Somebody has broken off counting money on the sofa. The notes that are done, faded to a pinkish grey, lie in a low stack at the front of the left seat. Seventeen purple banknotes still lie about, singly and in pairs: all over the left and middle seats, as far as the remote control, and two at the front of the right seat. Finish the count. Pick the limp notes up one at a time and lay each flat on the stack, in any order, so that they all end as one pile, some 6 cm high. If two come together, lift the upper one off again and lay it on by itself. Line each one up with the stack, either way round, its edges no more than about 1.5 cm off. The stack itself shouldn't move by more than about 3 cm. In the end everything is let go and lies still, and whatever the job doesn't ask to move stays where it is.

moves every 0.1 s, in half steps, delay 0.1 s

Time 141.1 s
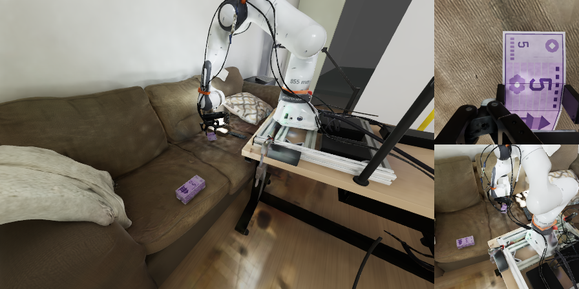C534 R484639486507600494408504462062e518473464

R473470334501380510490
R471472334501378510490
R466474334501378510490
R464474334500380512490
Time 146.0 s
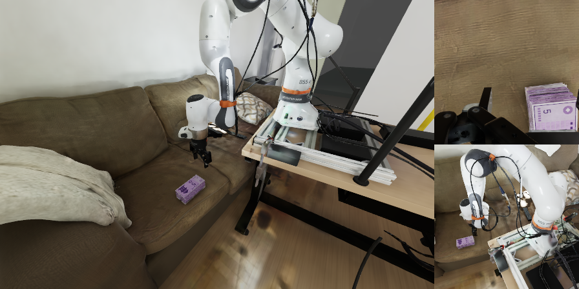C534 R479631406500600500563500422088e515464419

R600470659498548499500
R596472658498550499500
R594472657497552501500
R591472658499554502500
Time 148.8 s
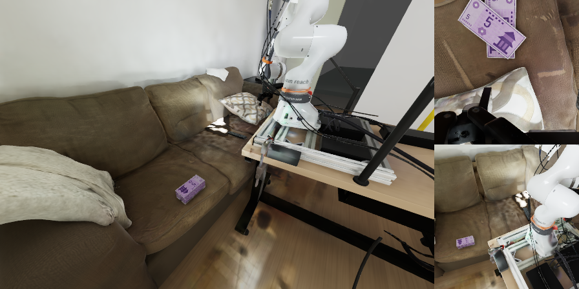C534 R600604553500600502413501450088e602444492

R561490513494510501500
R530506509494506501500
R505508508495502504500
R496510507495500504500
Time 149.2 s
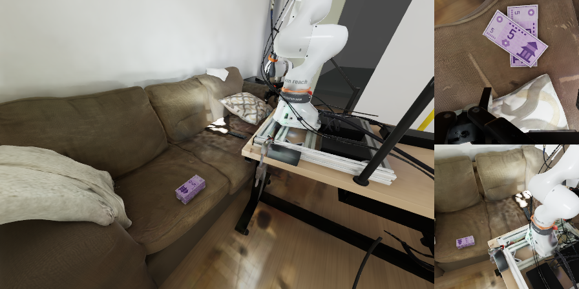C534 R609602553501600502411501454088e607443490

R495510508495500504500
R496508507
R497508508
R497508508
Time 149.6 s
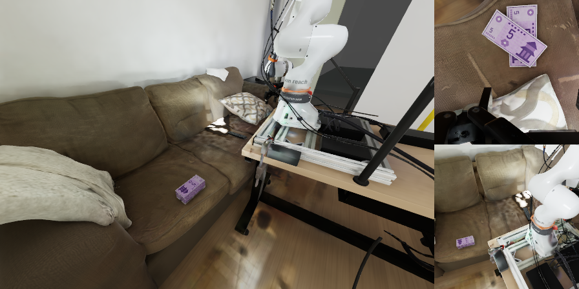C534 R608603553500600501411501453088e608443490

R497508508
R498506506
R498504503
hold
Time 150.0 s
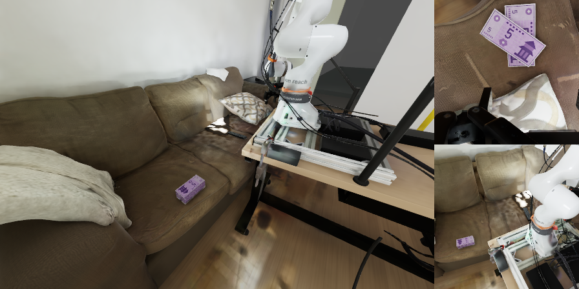C534 R608603554499600500411499454088e608444491

hold
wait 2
R504514498
R509532496
R518568495497474501500
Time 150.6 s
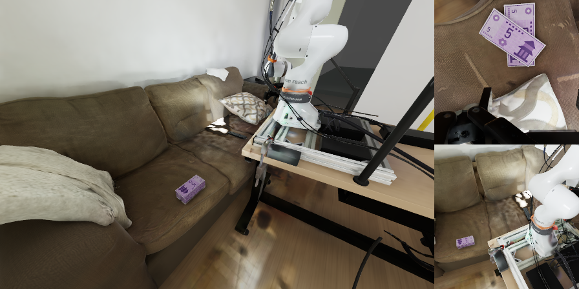C534 R608604554498600499411498454088e609446492

R525598497497448501500
R529618499497414505500
R529630502497394508500
R526636504498380511500
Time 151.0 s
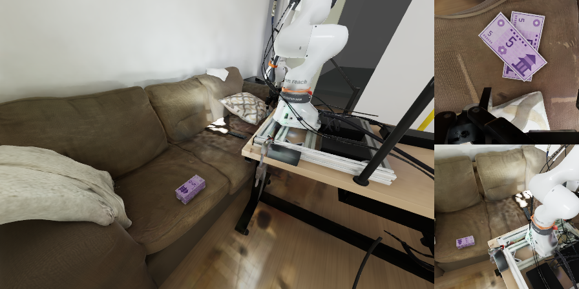C534 R611617551498600495432494427088e615455497

R520638506499376513500
R513646506498400511500
R508654505499426509500
R501644506501456506500
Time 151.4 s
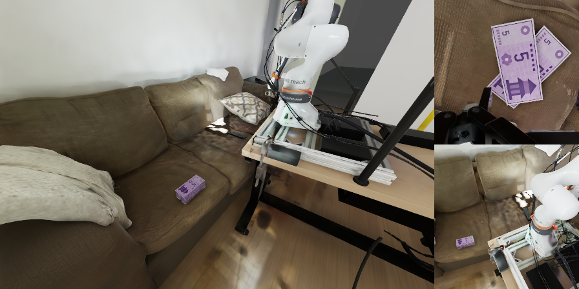C534 R614636550495599491479490403088e623472501

R495632504501476503500
R497600508503488499500
R501574510504492498500
R502544511505494496500
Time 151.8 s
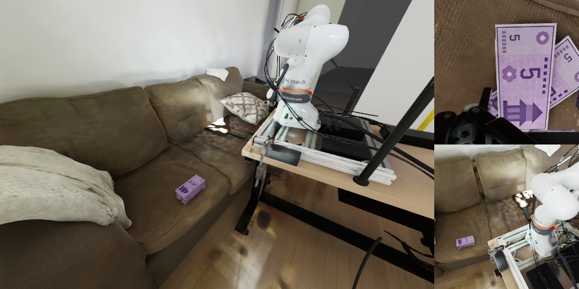C534 R613652549493599488487487402088e626486504

R502524511507494497500
R502512511505494496500
R502508508505494496500
R501506506505494496500
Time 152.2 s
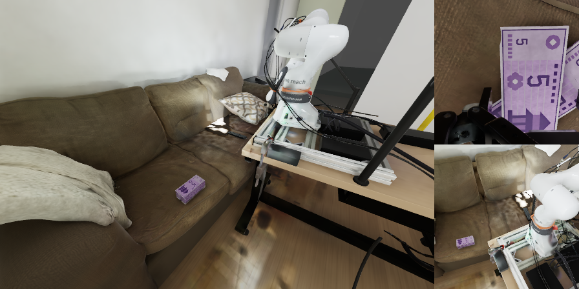C534 R613655550493599489487488402087e626490505

R501506503505494496500
R499506502505496496500
R498506503
R499504502
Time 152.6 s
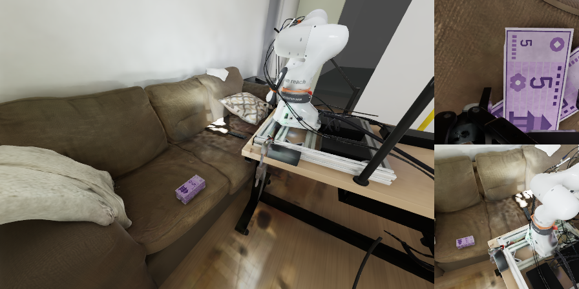C534 R613655550495599490491490401087e624490505

hold
hold
hold
hold
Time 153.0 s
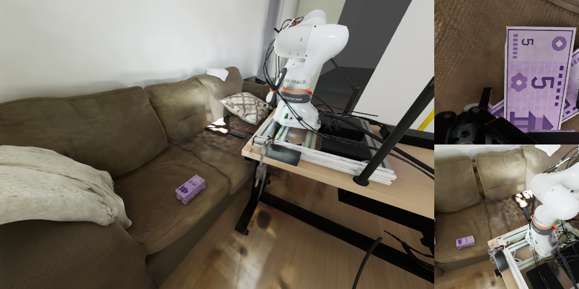C534 R613656550496599491490490401087e624491506

hold
hold
R500498500499500502483
R500498500499500502483
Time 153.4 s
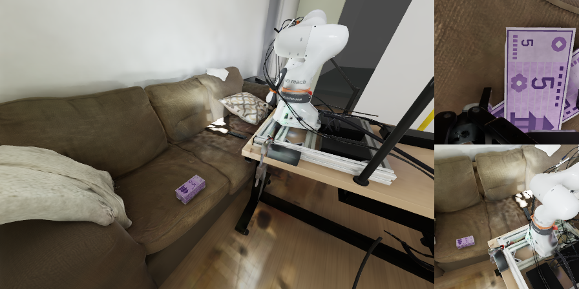C534 R613656550496599491490491401085e624491505

R500498500499500502460
R498498499499500502460
R498498499499500502460
R498498499499500502460
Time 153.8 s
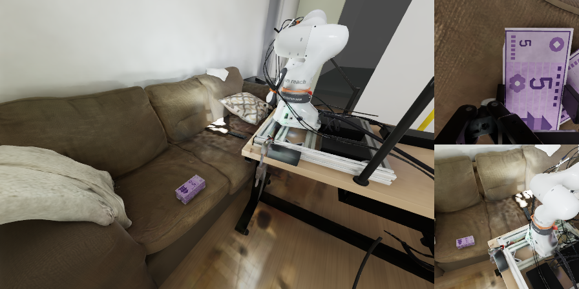C534 R614656550496600491490491401062e624491505

R498482499499500502460
R499466497499500502460
R495428497500498500490
R491392492498494499490
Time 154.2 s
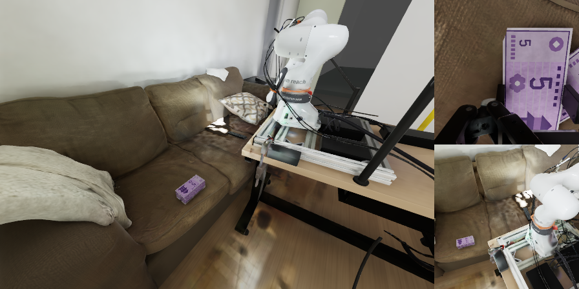C534 R613654552494600492488492401062e624488505

R459358486498490499490
R430338479497488498490
R385354469495484497490
R354378461495484497490
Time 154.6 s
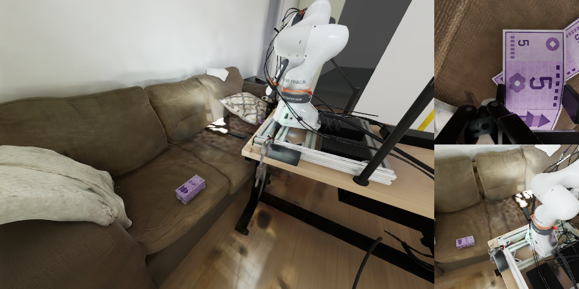C534 R605637554493600495493494400062e621476504

R335412447494482494490
R328436435494482494490
R336454414497482493490
R346464399500482496490
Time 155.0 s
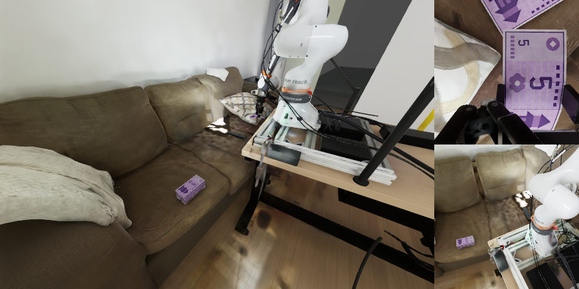C534 R578627548494599492503492400062e607465504

R367472377503480495490
R386476363505480496490
R397476353505480496490
R401474351505480496490
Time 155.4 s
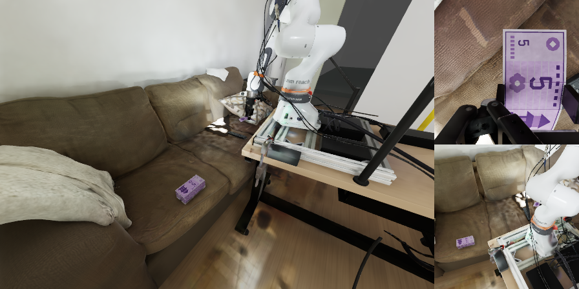C534 R556627529494599491515492401062e587461504

R401474351506478494490
R400472353508478495490
R397474356508478495490
R396474358508478498490
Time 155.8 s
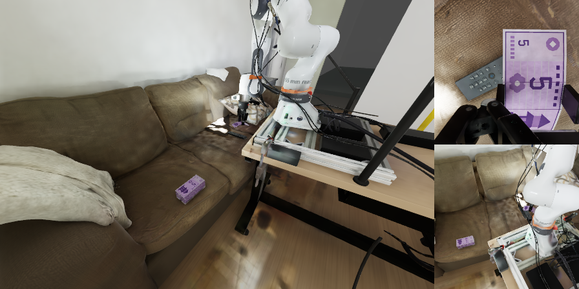C534 R539627505496600492528493404062e560459497

R399476362508478498490
R403478362508478498490
R409480361508480498490
R410482359508480498490
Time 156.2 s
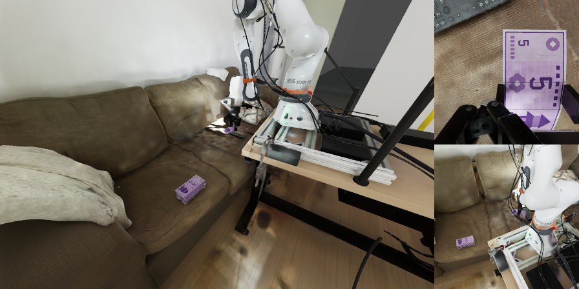C534 R522626482498600493541494409062e536459479

R415484358508480498490
R416484356509480501490
R417486352507480500490
R417486347506480502490
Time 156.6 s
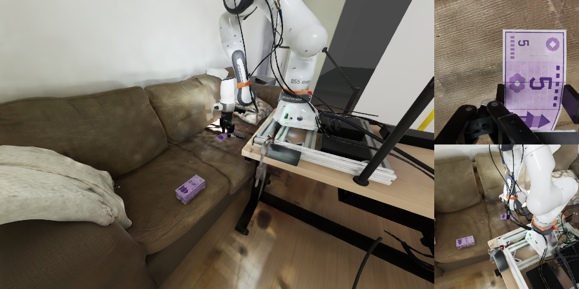C534 R509626458499600495552496415062e522459458

R416486349506480502490
R415488351507482500490
R414490352508482498490
R412490351509482496490
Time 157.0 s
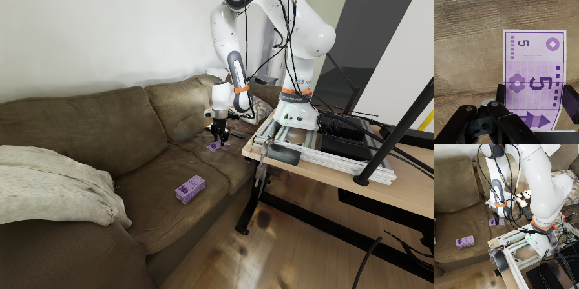C534 R496626433498600495562497422062e517459438

R412492351509484496490
R411492350507484497490
R411494350507486497490
R409496352507488497490
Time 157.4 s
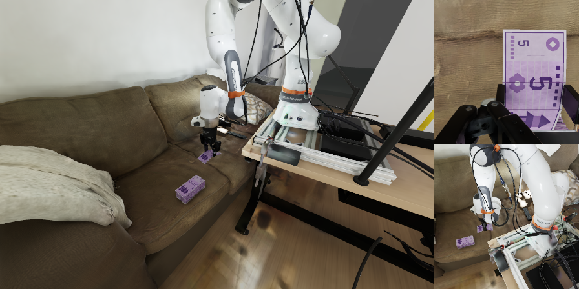C534 R483625408499600496570498429062e517459423

R409506352507490497490
R410516348507490497490
R420538358507492497490
R427558373505494496490
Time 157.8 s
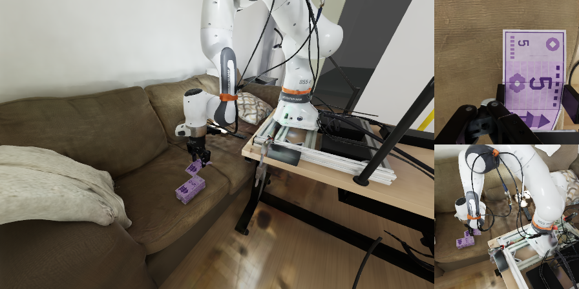C534 R471624385499600498575499434062e518463413

R447580412
R463596446e479602451
R479588477
R485574493
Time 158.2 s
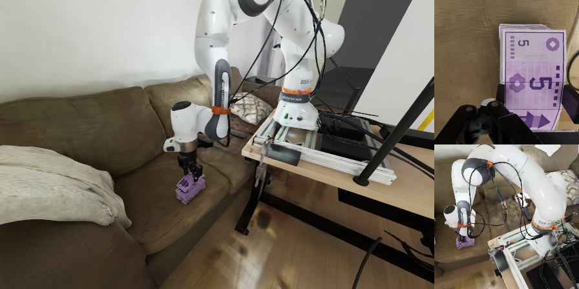C534 R465634373501600498576498435062e516472406

R488548500
R487524501
R489510502
R492502502
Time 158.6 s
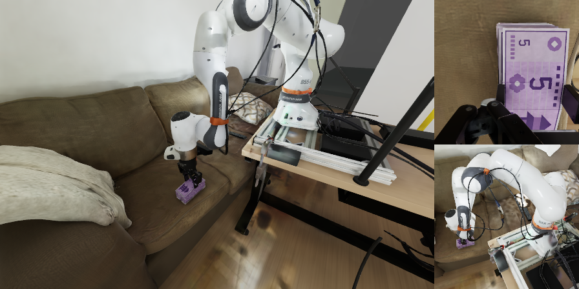C534 R465640373501600498575498434062e514479405

R494502501
R496502502
hold
hold
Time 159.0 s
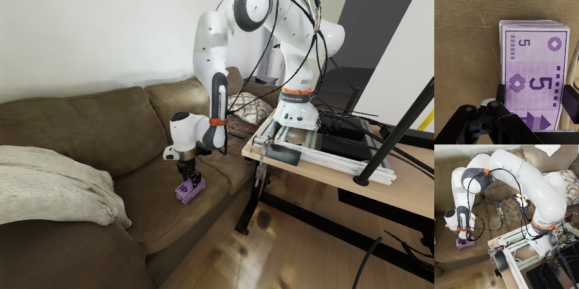C534 R464640373501600499576499435062e514479404

hold
hold
hold
hold
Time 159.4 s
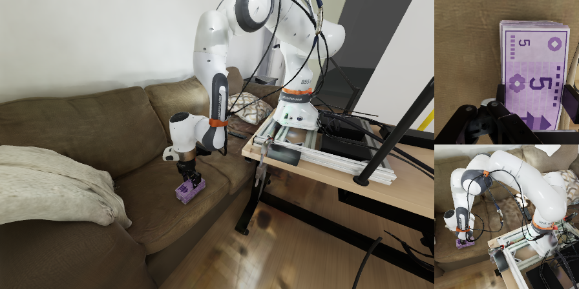C534 R464640373501600500576499435062e515479403

hold
hold
R500498500499502502526
R500498500499502502526
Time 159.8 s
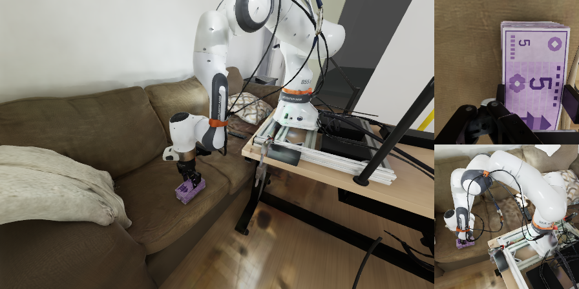C534 R464640373501600500576499435062e515479403

R502482501499502502526
R503466502499500502520
R517446530499504502511
R531428555499508502500
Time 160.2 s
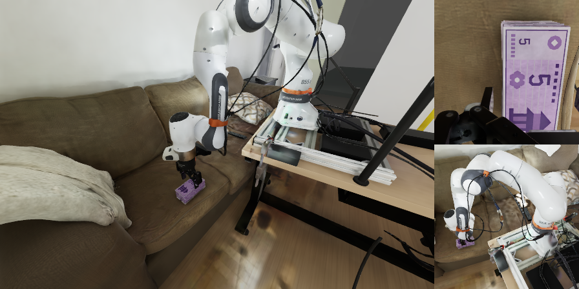C534 R463639373501600500576499435088e515477404

R557426600499516502500
R578430635497522501500
R594442657496528502500
R603452666496532502500
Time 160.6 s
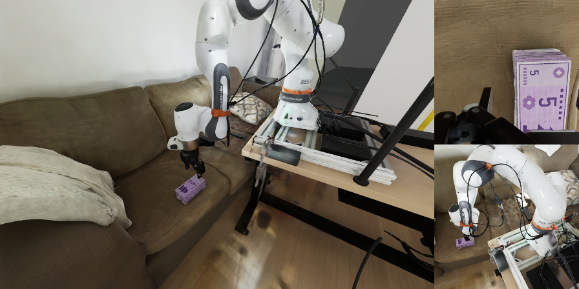C534 R470633390501600501570500429088e516470410

R607456663495536504500
R607458659493536503500
R603458654493540503500
R602458653493540503500
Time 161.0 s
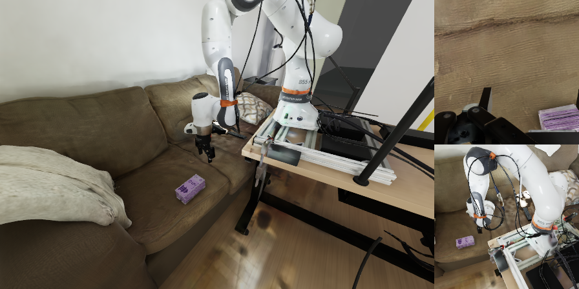C534 R484631416502600500556499417088e515464423

R597458652494542506500
R597458650494542506500
R595460649494544506500
R592460646494544506500
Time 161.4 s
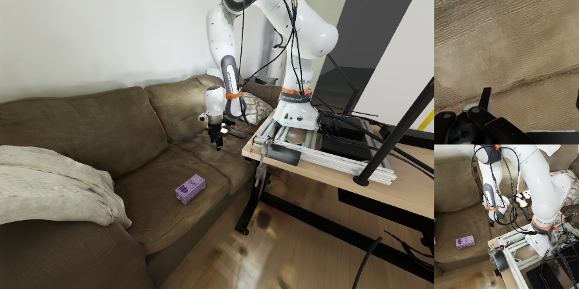C534 R497630442501600499536499407088e517461440

R590460645494544506500
R588460644493546507500
R590462641493546507500
R591464639493548507500
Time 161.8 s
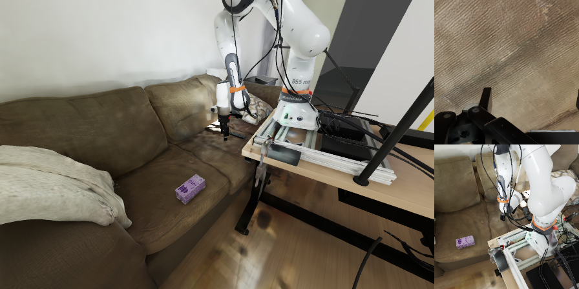C534 R511628466501600498512498401088e523460461

R594466636493548507500
R595468634493548507500
R600470630494548506500
R602474630495546504500
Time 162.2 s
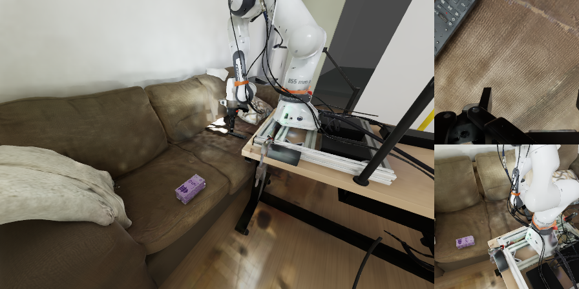C534 R527626489499600496486496401088e538458481

R601476628495546504500
R598478629493546503500
R595480630493544503500
R596480632495544504500
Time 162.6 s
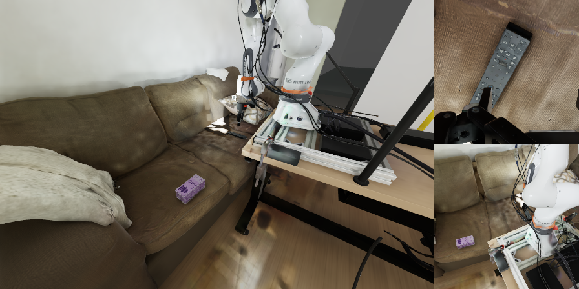C534 R545626510499600494461494408088e559457496

R596482635495542504500
R596484635496542502500
R601488631496540502500
R606492627496538502500
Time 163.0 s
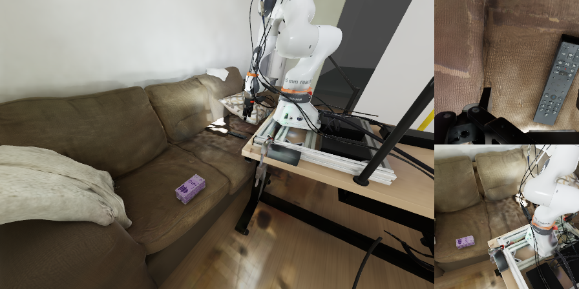C534 R562625532498600493441493419088e580457502

R619504607496536502500
R630516590496536502500
R642530560496534502500
R649540538498532503500
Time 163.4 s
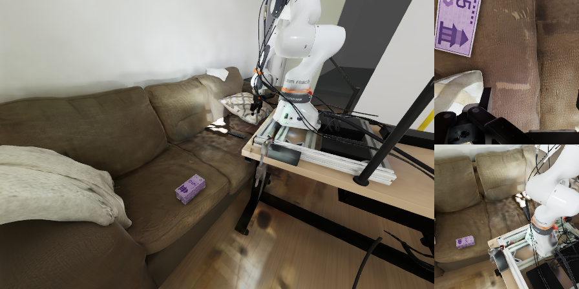C534 R584625547498600492427493432088e597460504

R643564518498528503500
R639586506498526503500
R603612499498518503500
R568630498498512503500
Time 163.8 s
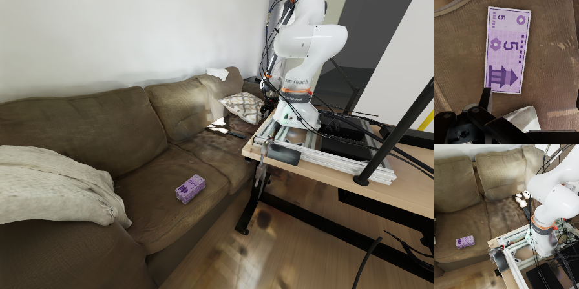C534 R607634548496600491418492443088e610469505

R525628502501506503500
R500618507
R490590512506500502500
R490566515507498500500
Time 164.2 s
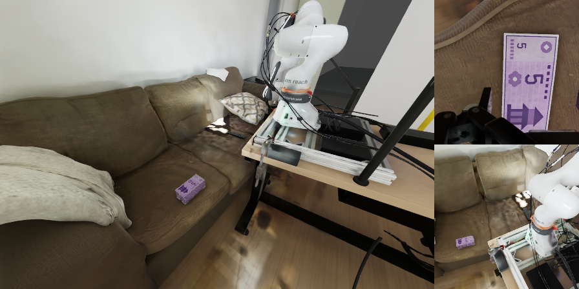C534 R611651545495599488416489446088e614482508

R494538517507498500500
R495518518507498500500
R498506518507500500500
R499500513507500500500
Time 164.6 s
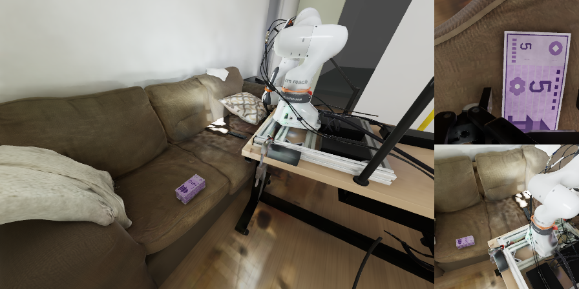C534 R611656546495599489417490446088e614488509

R498500511507500500500
R496500507
R496502502
hold
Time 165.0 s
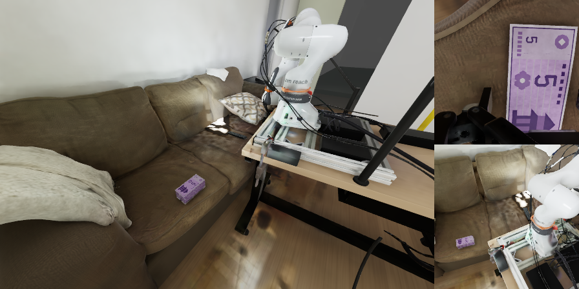C534 R611656548495600492417491445088e614489509

hold
R499498497
R500498496
R499496497
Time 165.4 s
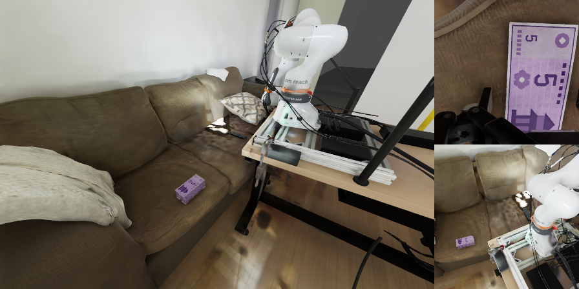C534 R610656547495600492417491445088e613489509

R499496497
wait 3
R500498500
hold
R501498498499500502483
R501498498499500502483
R501498498499500502460
R500498500499500502460
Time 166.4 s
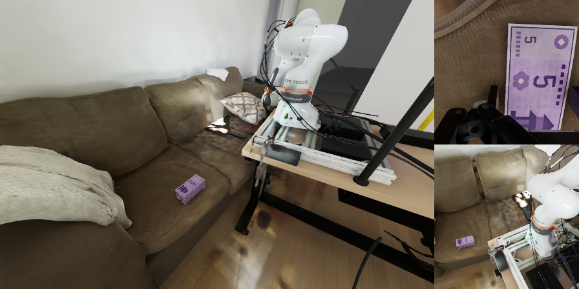C534 R610656548495600492417492445068e613489509

R499498497499500502460
R496502495497500501460
R496484495499500502460
R496468495499500502460
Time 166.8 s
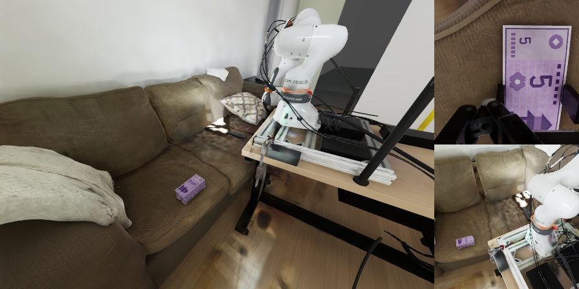C534 R611656548495600492417492445062e614487509

R492430497499498502490
R491396499499494502490
R464364501500488500490
R437342498498482499490
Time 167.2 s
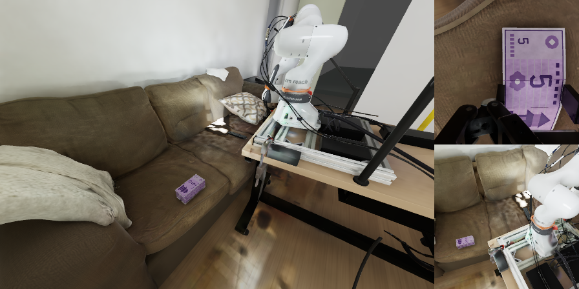C534 R609647549494600494418492443062e612480508

R393358493497474501490
R360378489497470498490
R337412472498466496490
R330440458498464496490
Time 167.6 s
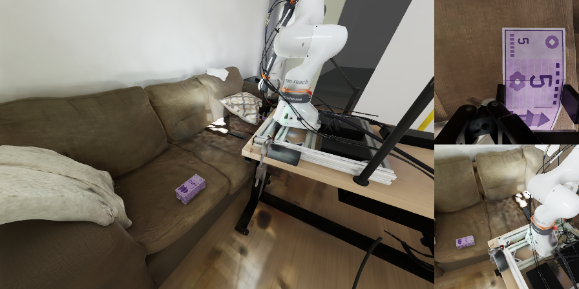C534 R590629549493600494427491432062e604465505

R338460430500464496490
R352472412502464497490
R370478391506464499490
R388482378507462497490
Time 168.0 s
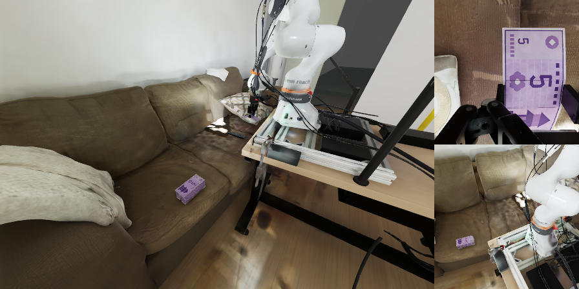C534 R564626537494599491442489419062e587459504

R399484369508460498490
R398484366508460498490
R396484365508458498490
R394484366508456498490
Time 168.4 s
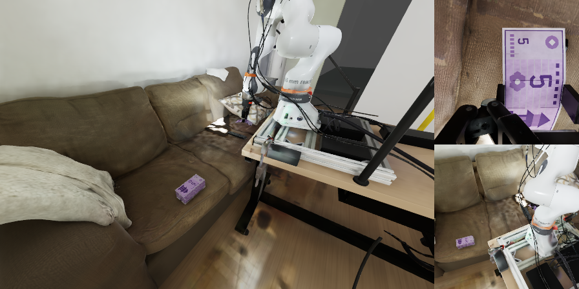C534 R547626515496600491462490408062e568457499

R392484369509456501490
R390484371509456501490
R393486370509456501490
R393488370509456501490
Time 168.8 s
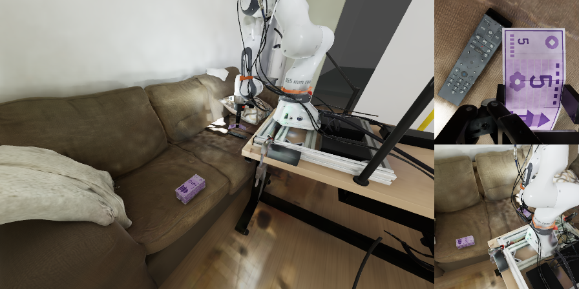C534 R531625492497600492486492401062e546457488

R395490367509456501490
R396490365509456501490
R400492363509456501490
R404494360508456503490
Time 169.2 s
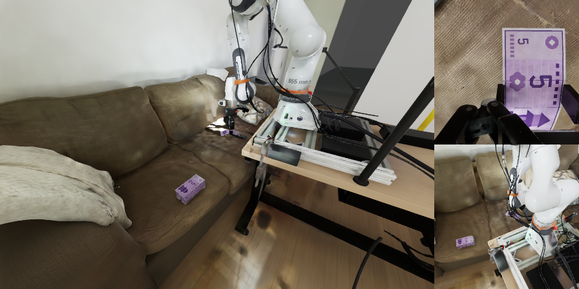C534 R516625469499600494512494401062e529457469

R405494356508458503490
R403496355507458504490
R398496352507460504490
R397498349505460503490
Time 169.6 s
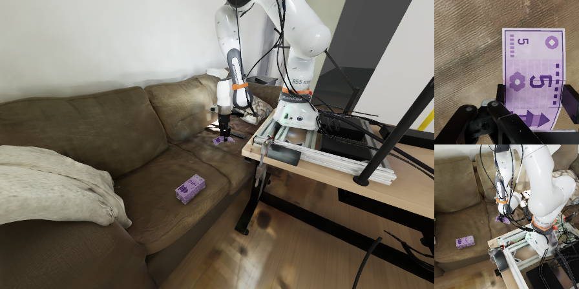C534 R504624445499600496536497407062e520457447

R399500345504462500490
R398502344506464499490
R398502344506466499490
R396504343506468499490
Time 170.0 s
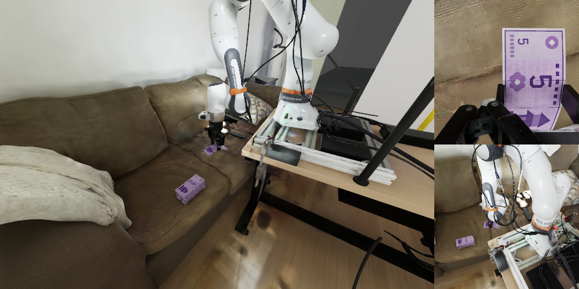C534 R491624421499600497556498417062e518456429

R397504342504470498490
R398508340504472498490
R398516340504474498490
R398526340506476499490
